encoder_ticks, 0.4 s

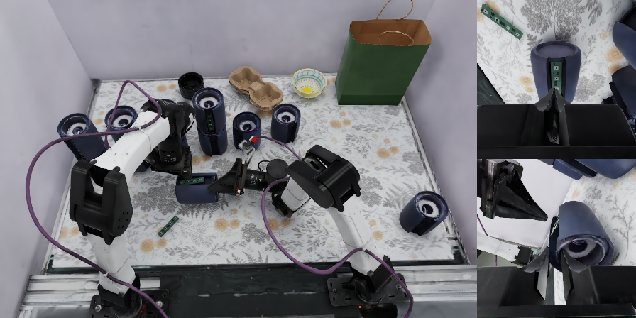R joints 37 131 48 88 -40 70, 293 80 83, 22 97 5, 40 -4 -91, 18. L joints -23 110 95 -81 -5 -109, 311 150 115, -6 12 -99, 100 -7 -7, 0. Camera -178 11 952, 54 -1 -84, -6 -100 -3
2465,3542,2591,3052,1588,2842,18,1782,3298,3124,1126,1993,805,0

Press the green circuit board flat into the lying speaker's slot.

2463,3547,2596,3066,1580,2848,0,1783,3352,3108,1147,1994,806,0
